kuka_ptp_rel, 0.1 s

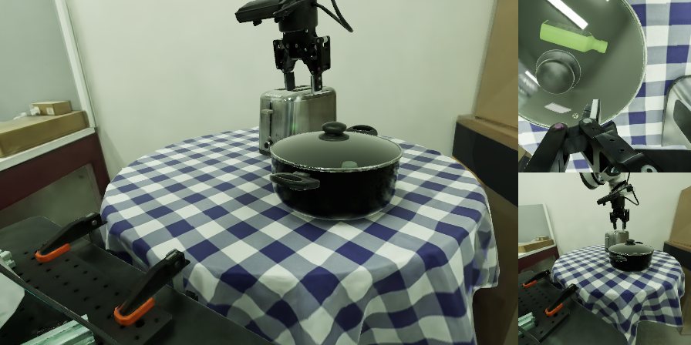R joints -13 11 2 -124 -2 144 11, 581 -117 211, 12 -2 -99, 36 93 3, 73. Camera -9 -398 288, 77 52 -37, 55 -84 -5

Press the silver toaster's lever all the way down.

PTP_REL {A1 1.99, A2 0.26, A3 0.41, A4 -0.43, A5 -2.64, A6 2.50, A7 3.74}
GRIP(31.6)
